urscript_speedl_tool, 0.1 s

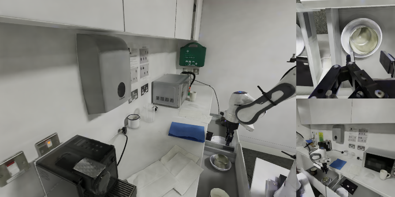R 509 598 769, -2 100 0, -43 0 -90, 48. Camera 601, 0 36 93, 100 1 0

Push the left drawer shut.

speedl(in_tool([0.161, -0.153, 0.016, 0.00, 0.00, 0.00]), a=5)
rq_move(114)
